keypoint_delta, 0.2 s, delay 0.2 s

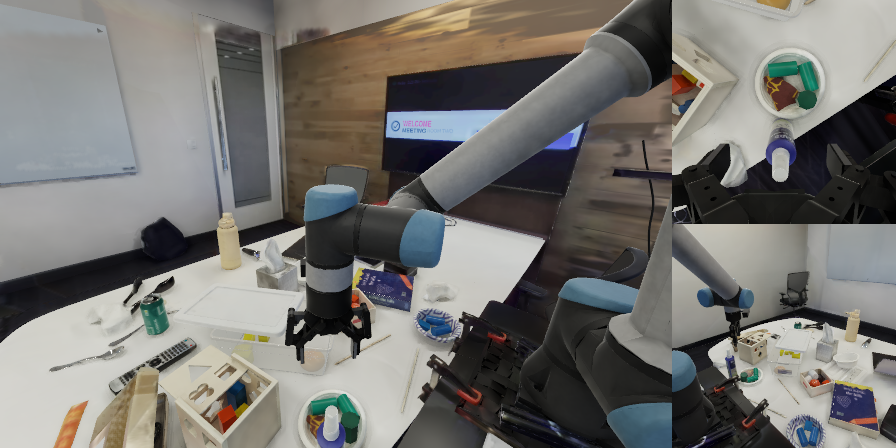R -5 387 375, 0 100 0, 99 0 14, 85. Camera 641, 1 34 94, 100 -2 0

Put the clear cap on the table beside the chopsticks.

R503545432499500500499500500
